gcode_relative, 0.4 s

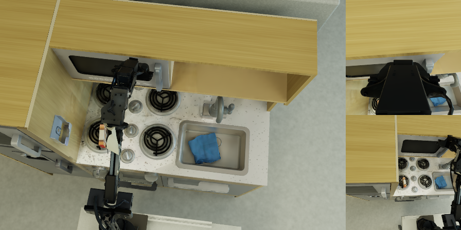R 429 -3 424, 73 -4 -69, -5 -100 0, 31. Camera 53 -149 1249, 30 4 -95, 14 -99 0

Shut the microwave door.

G91 G1 X-22.2 Y-1.2 Z19.7 A0.2 B-0.8 C-0.2 S50.0
